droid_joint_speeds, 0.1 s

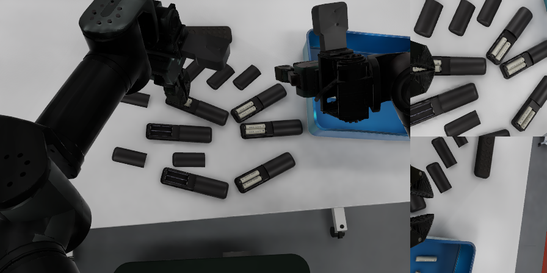R joints -38 -17 28 -92 -82 69 -64, 563 -95 100, 56 4 -82, 15 -99 6, 25. L joints -63 27 -69 -57 -7 0 -78, 523 123 38, -14 -31 -94, -92 40 1, 0. Camera 161 220 872, 31 -16 -94, -6 -99 14

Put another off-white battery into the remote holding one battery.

[0.25, 0.13, -0.50, 0.00, 0.01, -0.60, -0.79, 0.72, 0.03, -0.01, -0.02, 0.06, -0.01, -0.05, 0.05, 1.00]
